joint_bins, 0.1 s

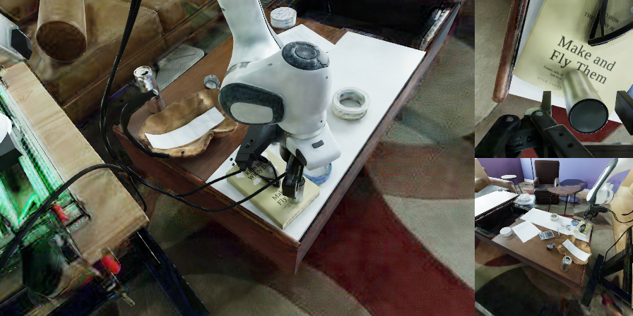R joints -28 69 -5 -99 23 167 9, 460 -337 98, 0 0 -100, 88 47 0, 61. Camera 148 -593 716, 34 52 -79, 76 -65 -10

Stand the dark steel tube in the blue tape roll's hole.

128 128 128 127 128 129 127 62
